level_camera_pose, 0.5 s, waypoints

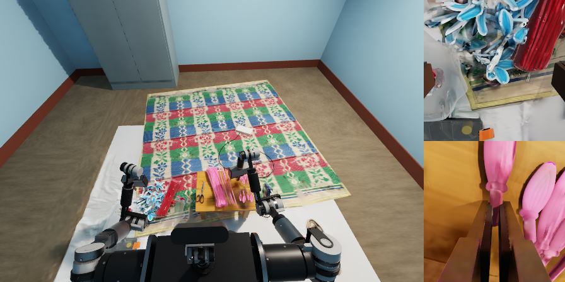R 158 1159 626, 0 100 0, 95 0 32, 4. L -528 1151 554, 0 100 1, 100 0 -1, 74. Camera 1432, -2 76 65, 100 3 0
R540790406500600500595500532004 L368788388500600501600500499074

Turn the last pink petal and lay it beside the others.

R539783406500600500595500532001
